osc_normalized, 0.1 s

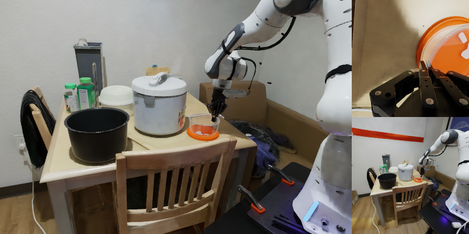R 557 -180 57, 1 11 -99, 11 99 11, 5. Camera -63 650 506, 68 -62 -40, -65 -75 5

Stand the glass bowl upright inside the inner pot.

[-0.033, 0.001, 0.123, -0.009, -0.009, 0.023, 1.00]
